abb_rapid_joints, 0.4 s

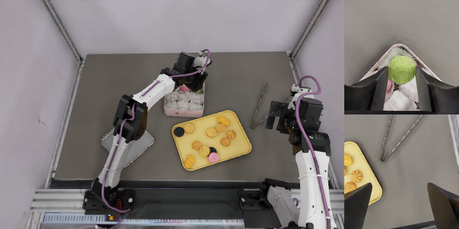R joints -11 47 51 -44 1 0, 241 -351 198, 74 -15 -66, -20 -98 0, 87. L joints -33 140 122 -24 13 12, 512 -64 78, 48 -58 -66, -77 -64 0, 43. Camera -159 13 965, 49 4 -87, 1 -100 -4
T_ROB_R: MoveAbsJ [-10.6,47.4,51.1,-44.2,0.6,0.2], vmax, fine, tool0;
T_ROB_R: g_MoveTo 86.6;
T_ROB_L: MoveAbsJ [-32.8,139.8,122.0,-24.4,13.0,11.7], vmax, fine, tool0;
T_ROB_L: g_MoveTo 42.9;

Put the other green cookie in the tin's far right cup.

T_ROB_L: MoveAbsJ [-32.8,140.8,119.2,-19.7,13.0,11.8], vmax, fine, tool0;
T_ROB_L: g_MoveTo 0.0;
